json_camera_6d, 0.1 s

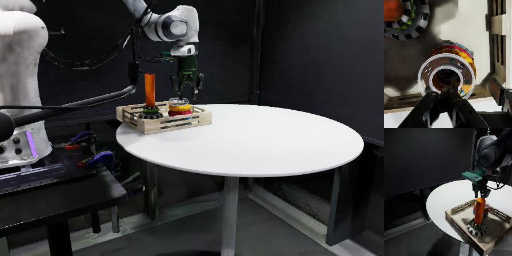R -20 -123 1375, 0 96 28, 91 -11 39, 49. Camera 359, 0 -96 -27
{"arm": {"position": [-0.020, -0.123, 1.375], "rotation": [-0.409, -0.252, 0.877, 0.913, -0.113, 0.393], "gripper": 0.049}}

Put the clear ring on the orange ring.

{"arm": {"position": [-0.011, -0.179, 1.353], "rotation": [-0.408, -0.247, 0.879, 0.913, -0.107, 0.394], "gripper": 0.049}}
